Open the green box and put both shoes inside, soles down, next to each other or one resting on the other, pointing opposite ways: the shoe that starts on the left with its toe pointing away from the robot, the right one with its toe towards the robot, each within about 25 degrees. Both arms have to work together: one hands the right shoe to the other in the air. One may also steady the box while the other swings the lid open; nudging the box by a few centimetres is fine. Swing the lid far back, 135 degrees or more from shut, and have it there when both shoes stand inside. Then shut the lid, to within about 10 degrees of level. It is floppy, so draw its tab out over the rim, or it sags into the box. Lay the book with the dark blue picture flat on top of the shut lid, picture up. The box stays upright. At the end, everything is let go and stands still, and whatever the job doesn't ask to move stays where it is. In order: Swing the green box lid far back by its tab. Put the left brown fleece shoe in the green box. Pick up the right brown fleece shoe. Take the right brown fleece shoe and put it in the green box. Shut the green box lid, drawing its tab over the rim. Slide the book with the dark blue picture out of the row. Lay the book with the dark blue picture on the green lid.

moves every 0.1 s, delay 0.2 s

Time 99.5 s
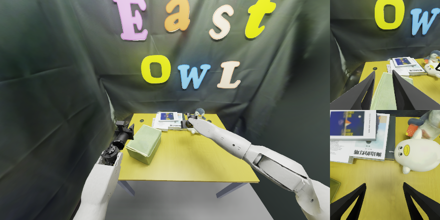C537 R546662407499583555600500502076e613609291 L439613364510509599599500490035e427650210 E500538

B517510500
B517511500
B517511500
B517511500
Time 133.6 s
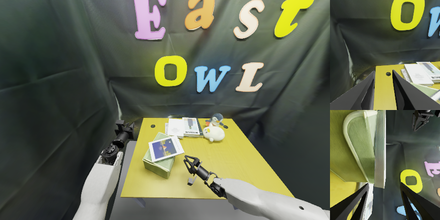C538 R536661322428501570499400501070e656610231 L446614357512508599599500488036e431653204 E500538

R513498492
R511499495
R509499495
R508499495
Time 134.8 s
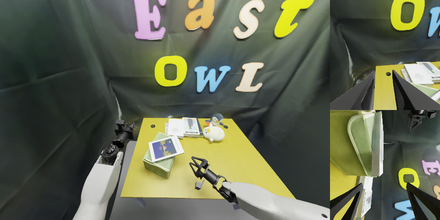C538 R544657317428501569499400500089e661602227 L446614357512508599599500488036e431653204 E500538

R501502500
hold
hold
hold
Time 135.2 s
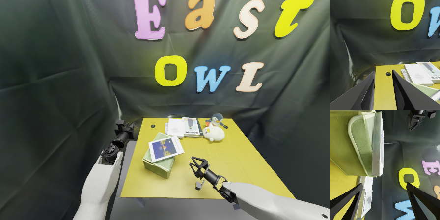C538 R544657316428501569499400500089e662602226 L446614357512508599599500488036e431653204 E500538

hold
hold
hold
hold
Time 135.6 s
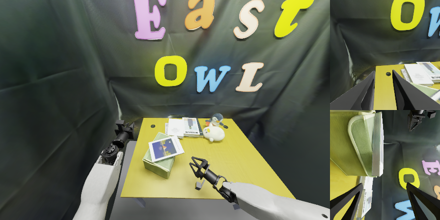C538 R544657316428501569499400500089e662602226 L446614357512508599599500488036e431653204 E500538

hold
hold
hold
hold
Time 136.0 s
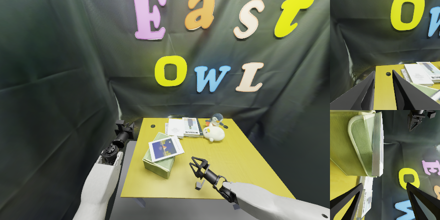C538 R544657316428501569499400500089e662602226 L446614357512508599599500488036e431653204 E500538

done
